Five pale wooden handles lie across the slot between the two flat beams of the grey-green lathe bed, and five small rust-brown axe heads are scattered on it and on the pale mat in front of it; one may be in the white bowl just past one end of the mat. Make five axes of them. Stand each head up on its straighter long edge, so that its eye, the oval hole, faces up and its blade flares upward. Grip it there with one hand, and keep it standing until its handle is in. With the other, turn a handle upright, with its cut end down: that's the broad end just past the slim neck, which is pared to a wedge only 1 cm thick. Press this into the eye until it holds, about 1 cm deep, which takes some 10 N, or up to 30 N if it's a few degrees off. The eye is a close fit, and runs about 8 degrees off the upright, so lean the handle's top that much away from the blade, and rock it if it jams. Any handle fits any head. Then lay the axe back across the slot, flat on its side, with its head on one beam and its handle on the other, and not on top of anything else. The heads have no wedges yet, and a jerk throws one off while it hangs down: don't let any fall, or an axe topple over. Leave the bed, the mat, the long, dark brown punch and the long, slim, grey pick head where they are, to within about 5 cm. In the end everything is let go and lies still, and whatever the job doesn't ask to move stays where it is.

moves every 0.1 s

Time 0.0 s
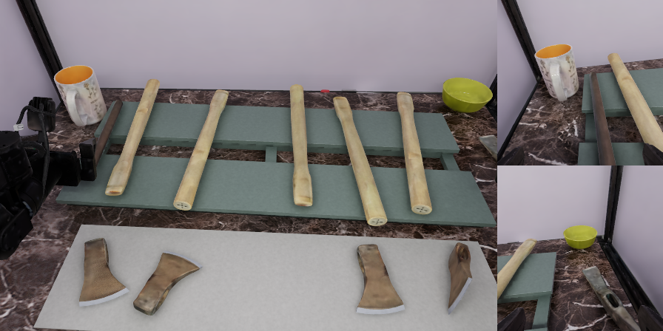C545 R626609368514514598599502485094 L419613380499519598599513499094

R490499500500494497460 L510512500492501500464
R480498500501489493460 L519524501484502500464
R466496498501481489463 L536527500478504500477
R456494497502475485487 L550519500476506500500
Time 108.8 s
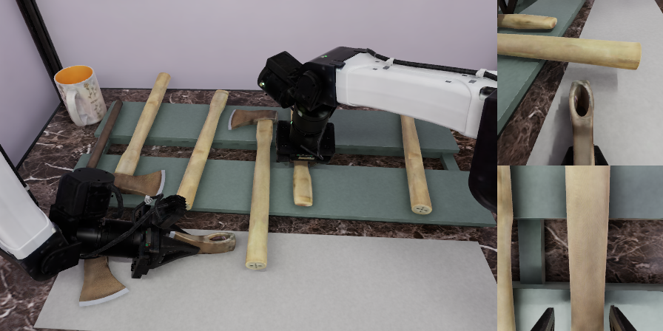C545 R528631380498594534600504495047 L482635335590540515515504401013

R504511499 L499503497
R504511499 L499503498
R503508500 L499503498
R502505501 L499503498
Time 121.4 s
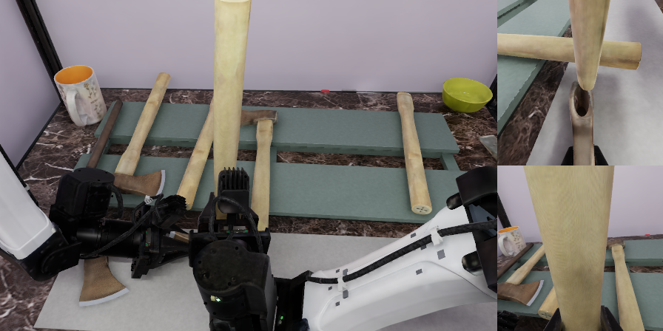C545 R493605338486502599598513514031 L482635335590540515515504401013

R498510501499503503490 L499503497
R498511501500503502490 L499503498
R498511501 L499503497
R498511501 L499503498
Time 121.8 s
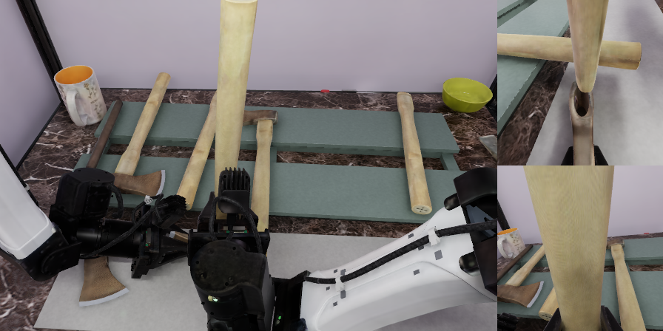C545 R493606338487502599598515512031 L482635335590540515515504401013

R498509501 L499503498
R499505500 L499503497
L499503498
R500496500 L499503497
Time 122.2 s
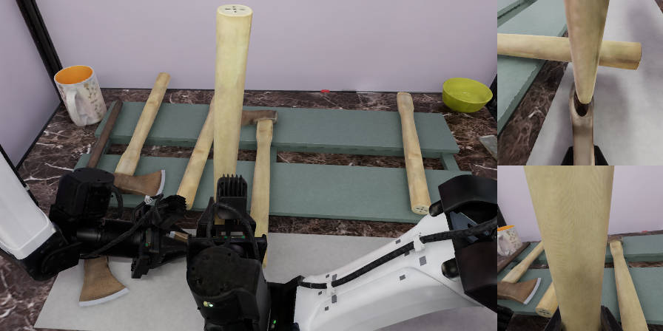C545 R493608338489502599598514511031 L482635335590540515515504401013

R500497500 L499503498
L499503498
L499503498
L499503498
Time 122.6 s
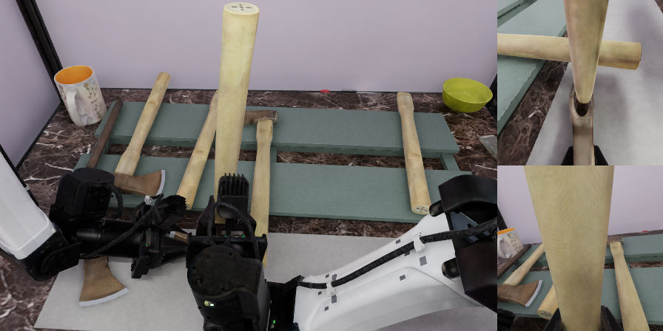C545 R493608338489501599598516511031 L482635335590540515515504401013

L499503497
R499503500 L499503498
R499505501499499499490 L499503498
R499506501 L499503497
R498507501 L499503498
R498509500 L499503498
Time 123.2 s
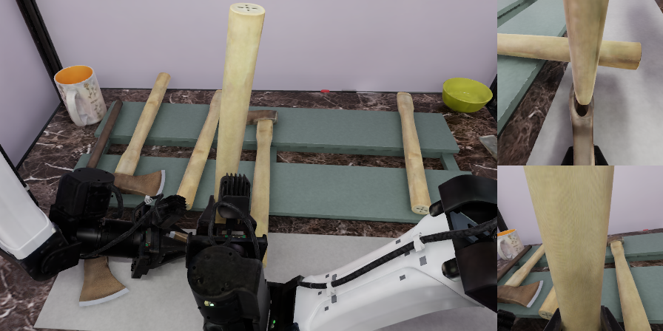C545 R493608338489501599598518511031 L482635335590540515515504401013

R499510501 L499503497
R499512500500499497490 L499503498
R499513500500498496490 L499503498
R500513499500497496490 L499503498
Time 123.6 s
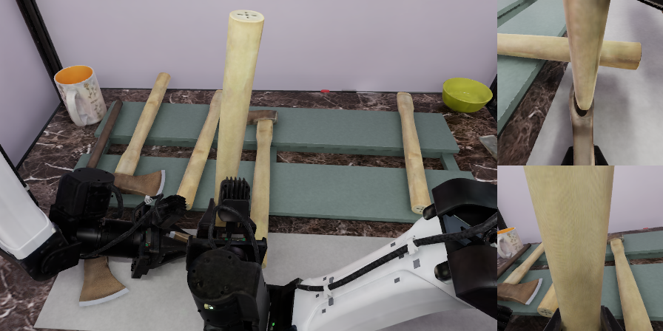C545 R493610338489501599598518511031 L482635335590540515515504401013

R500513498500495495490 L499503498
R499511500500497495490 L499503498
R499511502499498494490 L499503498
R499513503499500494490 L499503497
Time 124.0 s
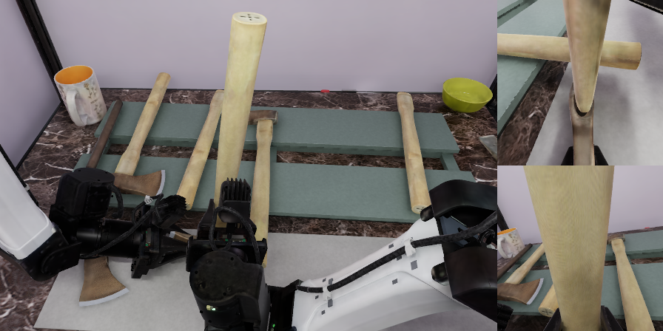C545 R493610338488501599598519511031 L482635335590540515515504401013

R499514504499502493490 L499503498
R498517502499500491490 L499503497
R499520499499498488490 L499503497
R501516500499498491490 L499503498
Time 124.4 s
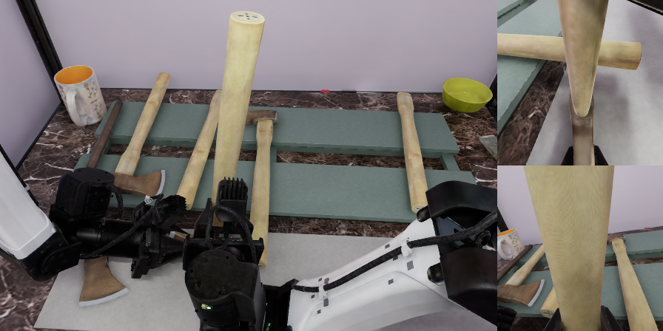C545 R492610338489501599598519510031 L482635335590540515515504401013

R500511501499498495490 L499503498
R501511501499498495490 L499503498
R501511501499498495490 L499503497
R501511501499498495490 L499503498
R500511501499498494490 L499503498
R500511501499498495490 L499503498
R500511501499498495490 L499503498
R501511501499498495490 L499503498
R501511501499499495490 L499503497
R501510500499499495490 L499503498
R501510499499498495490 L499503498
R501510499499498495490 L499503497
R500509500500499496490 L499503498
R499509500500499496490 L499503498
R498507499500498497490 L499503497
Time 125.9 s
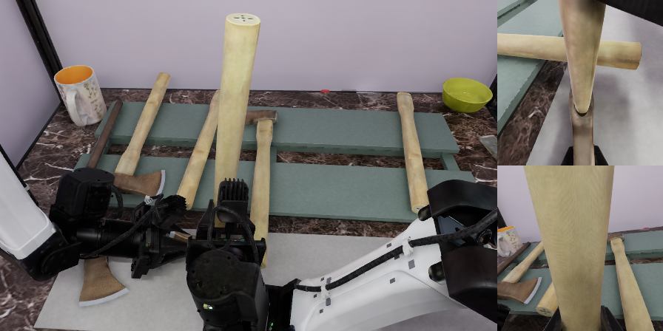C545 R493611339489501599598517511031 L482635335590540515515504401013

R499506500 L499503498
R499506500 L499503498
R499506500 L499503498
R499505500 L499503498
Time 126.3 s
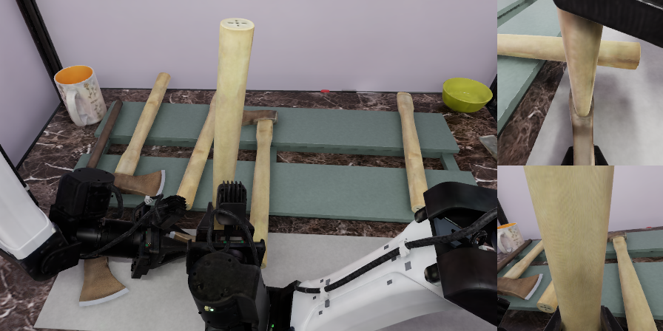C545 R492612339487502599598516513031 L482635335590540515514504401013

L499503498
L499503498
R504539496497498484490 L499503498
R508578493495495468490 L499503498
R519615489491491452490 L499503498
R532652484488488437490 L499503498
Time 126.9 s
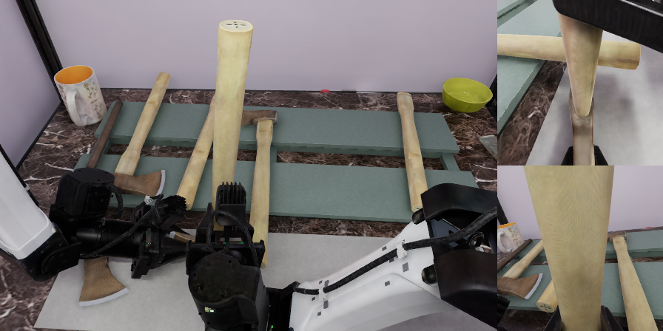C545 R492613339487502599598515513031 L482635335590540515514504401013

R532645484488489439490 L499503498
R500500500500500500490 L499503498
R500500500500500500490 L499503498
L499503498
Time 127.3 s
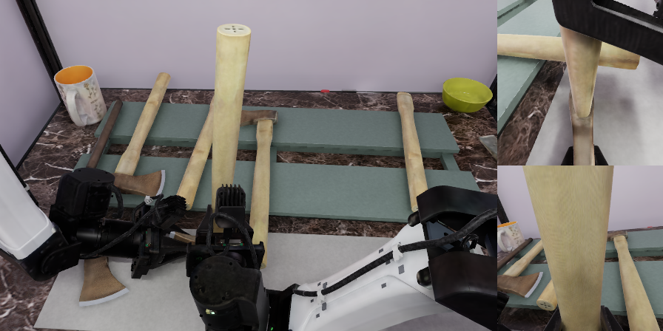C545 R492613339486501599598515513031 L482635335590540515514504401013

R500503501 L499503498
R500502500 L499503498
R500501500 L499503498
R500500499500500500490 L499503498
L499503498
L498503498
L499503498
L499503498
L499503498
L499503498
L499503498
L499503498
L499503498
L499503498
L499503498
L499503498
L499503498
L499503498
L501498500500500499530
L503493502502501497530
L494485496502504496526
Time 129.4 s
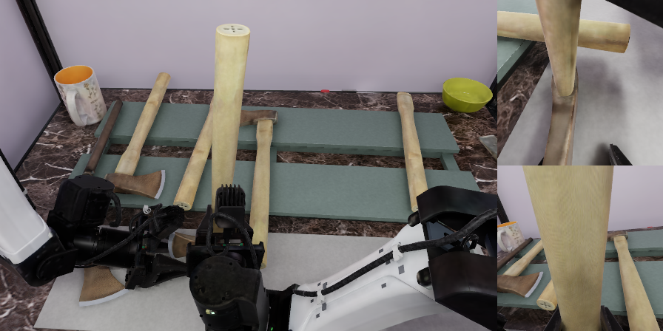C545 R492613339486501599598515513031 L480639331589545511513499401041

L491468500507507493500
R503508503495501498490 L480460498506506493500
R505515506489501496490 L473452498506505492500
R506516510485502497490 L478449508507500492516
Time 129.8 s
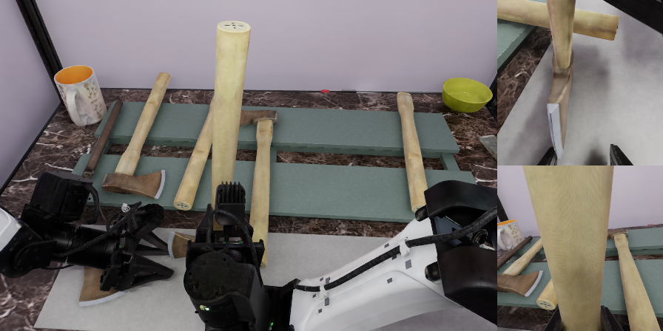C545 R492613339486505599598516513031 L470635328587549510515492401045

R507517511483502496490 L483451518507495494516
R507518512480501496490 L492459527505487498511
R508519512477499496490 L497464536502480500500
R508520515473498497490 L499466544502474502500
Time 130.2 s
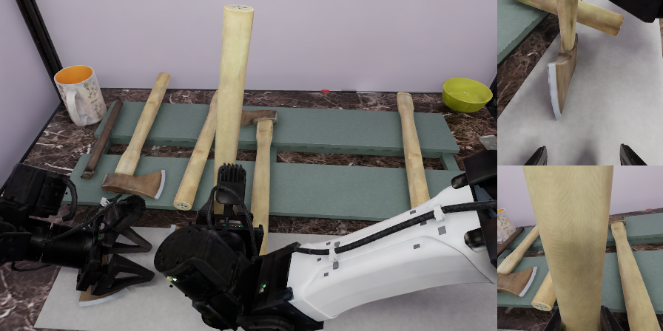C545 R492614343489519598598518508031 L464633327581556514528483406058

R508521517469498497490 L499465548502471503500
R507523518466498498490 L498463549502469503500
R507524518464498499490 L496461550503467502500
R508525517464499500490 L495461548503465501500
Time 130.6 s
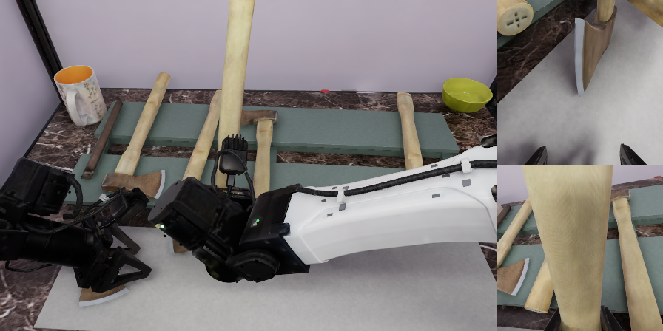C545 R492616350487544589598521504031 L459635328566571523554476419058

R508525516464499500490 L495461546503464501500
R504515516469500503490 L495457546504464500500
R500503516473500505490 L496453546505463499500
R497478513483501508490 L496449546506462498500
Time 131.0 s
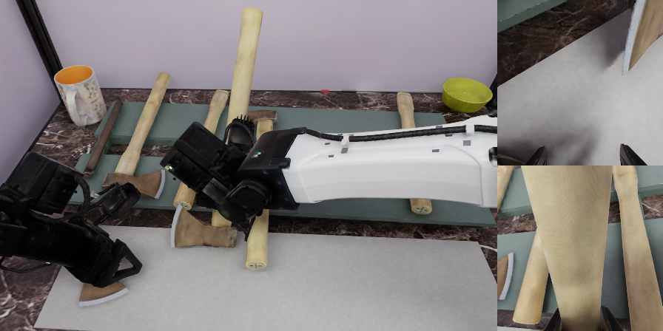C545 R494620357485567573597525497031 L453635329545584530578478442058

R494452511491501510490 L497448543507462498500
R497434507496500511490 L496448540508461497500
R497417509499500515490 L495450537508461497500
R505398518501500521490 L494453534509461498500
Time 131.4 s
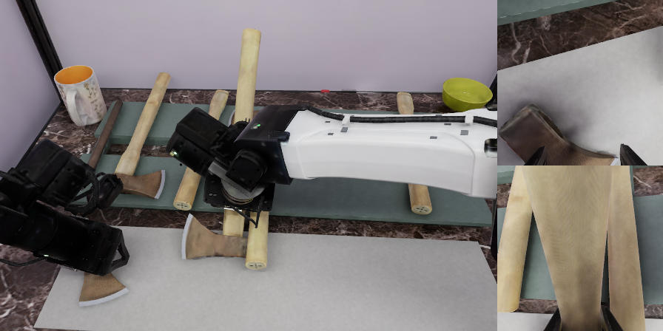C545 R498623354489581558598517495031 L447631329523592533594487470058

R512381528504501525490 L495455533509461498500
R530379539507503522490 L495461530509462498500
R544376545510503518490 L494467528509462499500
R553391545512503512490 L495472524509465499500
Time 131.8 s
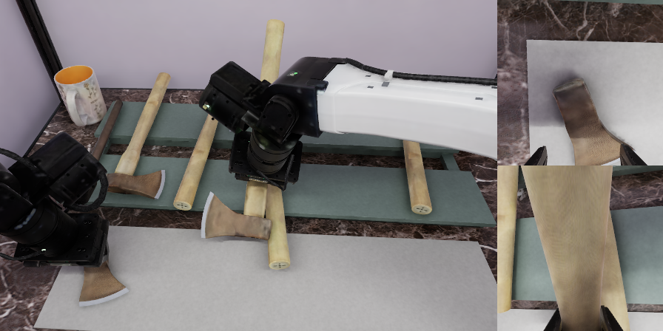C545 R509613359489586549598518490031 L438629327499595530600501500058

R559415540511501506490 L497475523509468499500
R561439534509500501490 L504478523510475497500
R559454530508499499490 L509482524510480495500
R557455530509498499490 L518482530513487492500
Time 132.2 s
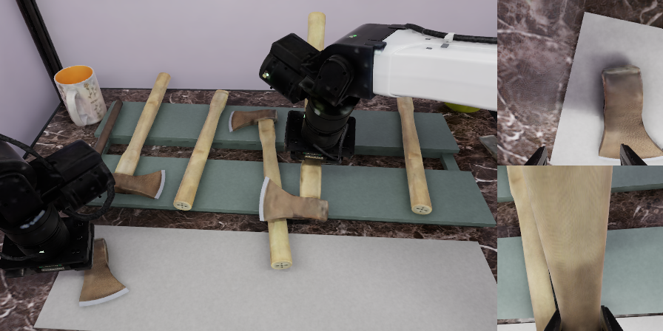C545 R533614365502591541599504487031 L431629323481596521597515520058

R556449532511498501490 L525481535516492489500
R555443534513499502490 L529479540519495487500
R555442536515499503490 L531479542520496486500
R547445532515500504490 L531479542520497485500
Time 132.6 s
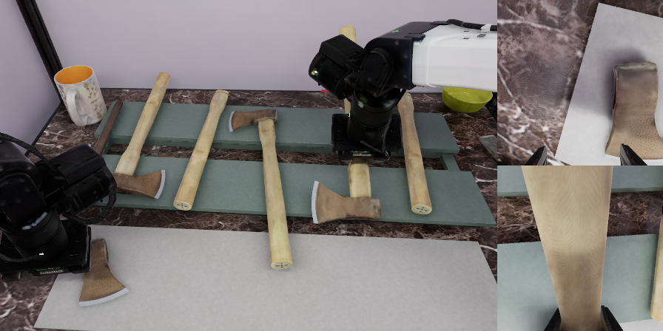C545 R554617367512593534599492487031 L430629322478596519596517522058

R539449528515501504490 L531479542519497485500
R518448526517500507490 L531479542519497485500
R503447524518499509490 L529481540518497486500
R494444523519499510490 L525486534516498488500
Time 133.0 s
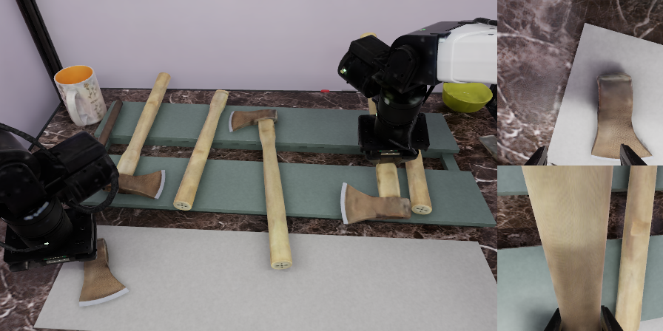C545 R564619368516594529598488486031 L434626326482595524596512524058

R490442523520499511490 L520491527513499490500
R490442524521500511490 L517494521511499492500
R490442524521500511490 L514495518509500493500
R491444523520501510490 L512496514507500494500
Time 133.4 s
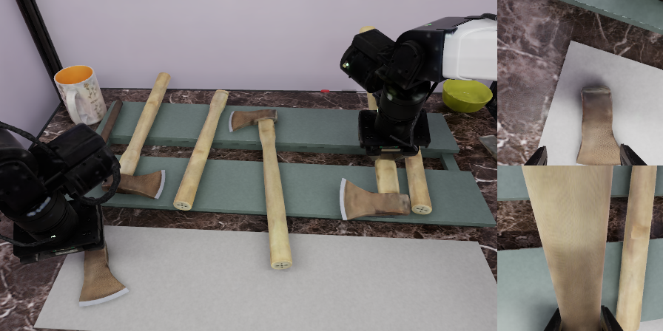C545 R563615369513593533599491487031 L436624329487594531596505526058

R492451520517501508490 L509497511505500496500
R495462517514501506490 L506498507503500497500
R497475514510501504490 L503499503
R498487509506501502490
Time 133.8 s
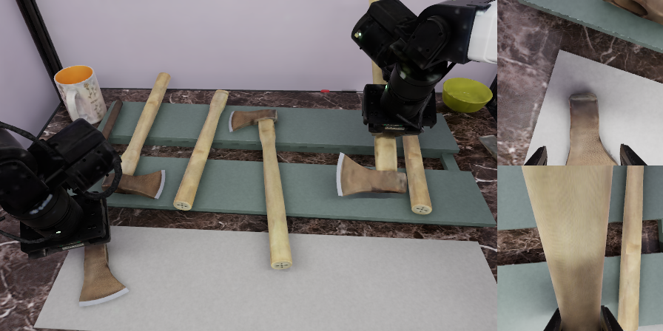C545 R562605373508589545599498486031 L438624332490593534597501526058

R499496505
R498500502
R499502501
R499502501
R499503501
R499502501
R499503501
R500503500
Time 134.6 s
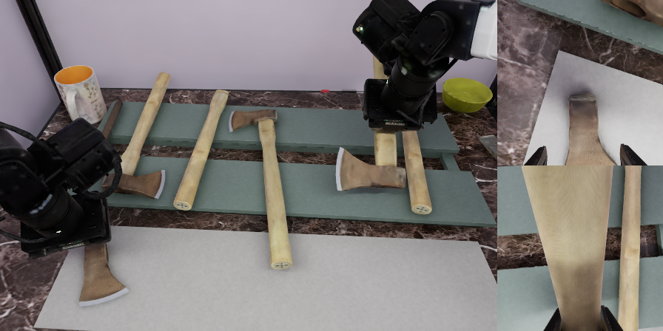C545 R562603374507588546599499486031 L439624332490593534597501526058

R500503500
R499504500
R500504500
R501517500495499500490
R502529500490498501490
R506546497483497501490
R510559494477497501490
R511560490473498501490
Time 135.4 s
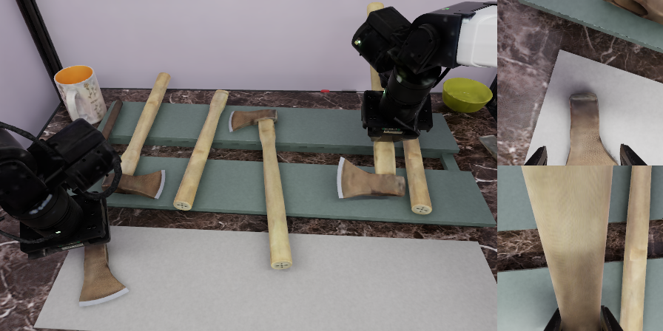C545 R564613376508593537599498485031 L438624331490594534597501526058

R509555485470498501490
R505545481469498501490
R503536477468497502490
R504529473468498502490
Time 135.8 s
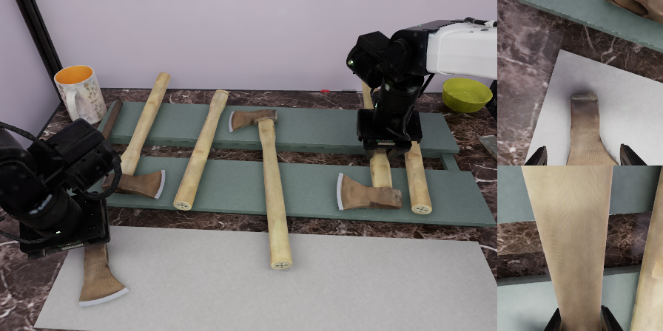C545 R565626378507598519599496486031 L438624331490594534597501526058

R506526468466498501490
R507527468467499500490
R507527469468499500490
R508525468474500499490
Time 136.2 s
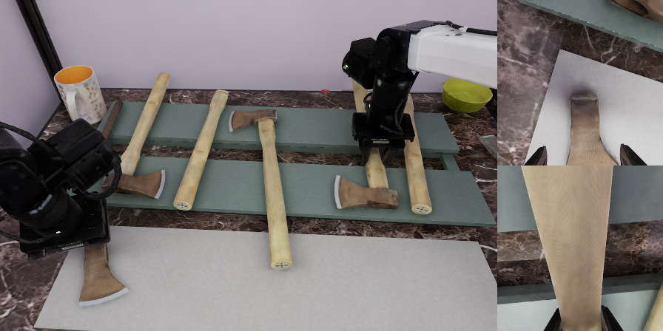C545 R565631380505600504599496487031 L438624331490594534597501526058

R508524470479500499490
R509523469482500498490
R508525470483500497490
R508525470483500497514
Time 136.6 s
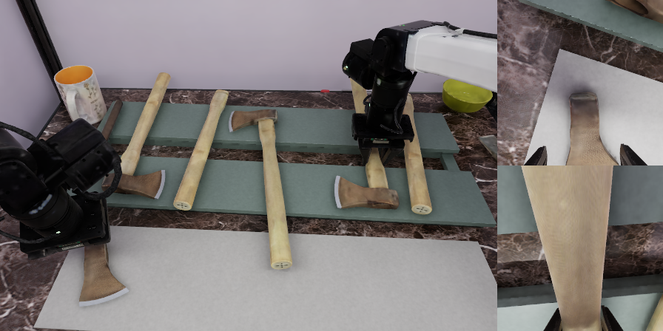C545 R565632380504600502599496487031 L438624331490594534597501526058

R508525470483500497513
R508525470483500497512
R508525470483500497500
R508523471483500497500
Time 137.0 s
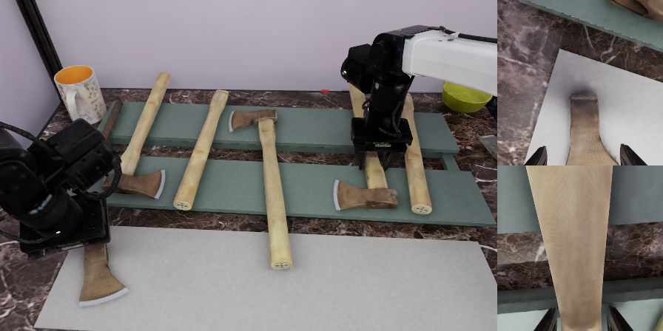C545 R565634379504600499599496487043 L438624331490594534597501526058

R508516474486500497500
R509515474487499497500
R509515475487499496500
R510500475488499495500
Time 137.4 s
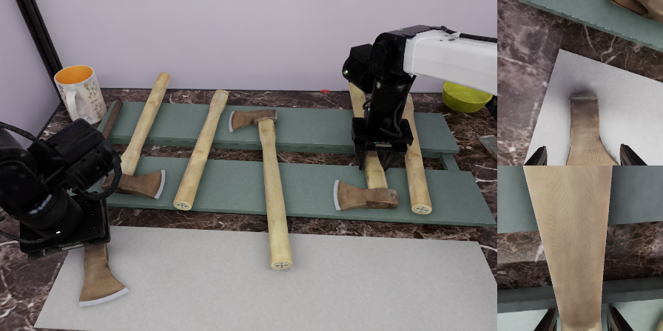C545 R565634379503600498599497486043 L438624331490594534597501526058

R511485474489499494500
R506469484494499496500
R498453500503499500500
R481445512515496506500
